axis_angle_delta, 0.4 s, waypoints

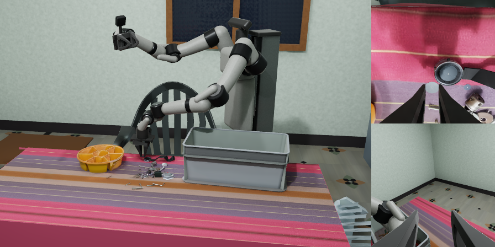R 529 43 560, -25 97 3, 96 25 -10, 37. L 507 52 36, 2 -2 -100, -89 47 -2, 15. Camera 922 1757 829, -33 -88 -34, -94 35 0

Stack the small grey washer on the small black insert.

right position: 0.0 0.0 0.0; rotation: -0.25 -0.93 -0.28 0.1; gripper: 3.8
left position: -0.9 0.2 0.2; rotation: 0.80 0.55 0.23 1.1; gripper: 1.1
